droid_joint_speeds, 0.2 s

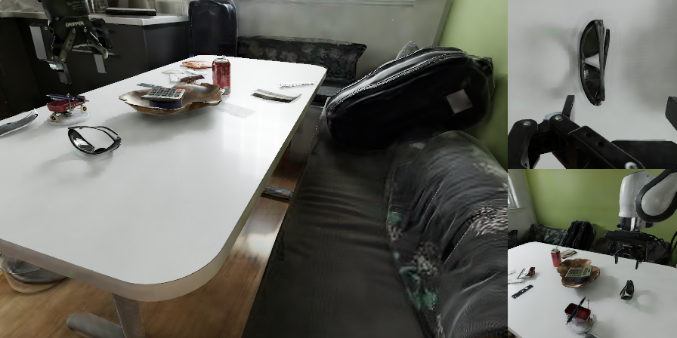R joints 16 12 1 -132 -2 147 88, 511 154 162, 3 -1 -100, 94 33 2, 88. Camera 269 -507 322, 66 55 -51, 66 -75 4

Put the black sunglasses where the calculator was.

[-0.01, 0.02, 0.00, 0.00, 0.02, 0.02, -0.02, 0.00]
